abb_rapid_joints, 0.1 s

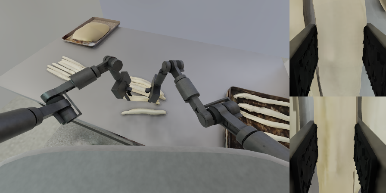R joints 154 -106 -103 -29 18 88 -63, 576 -21 75, 3 25 -97, 99 -12 0, 23. L joints -137 -95 144 -54 -47 81 61, 590 128 77, -6 -25 -97, -96 26 -1, 28. Torso joints 428. Base. Camera 63 -2 808, 59 2 -81, 1 -100 -1
T_ROB_R: MoveAbsJ [154.2,-105.5,-103.2,-29.4,18.0,87.8,-63.0], vmax, fine, tool0;
T_ROB_R: g_MoveTo 22.6;
T_ROB_L: MoveAbsJ [-136.7,-94.9,144.4,-54.2,-46.8,81.3,61.4], vmax, fine, tool0;
T_ROB_L: g_MoveTo 28.0;
Set_torso [427.9];
Set_base [0.0,0.0,0.0];

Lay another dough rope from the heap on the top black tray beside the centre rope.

T_ROB_R: MoveAbsJ [154.9,-105.0,-103.0,-30.2,18.4,89.7,-64.6], vmax, fine, tool0;
T_ROB_R: g_MoveTo 19.9;
T_ROB_L: MoveAbsJ [-136.4,-94.5,144.6,-57.2,-46.4,82.7,57.6], vmax, fine, tool0;
T_ROB_L: g_MoveTo 25.5;
Set_base [-0.1,-0.2,0.0];
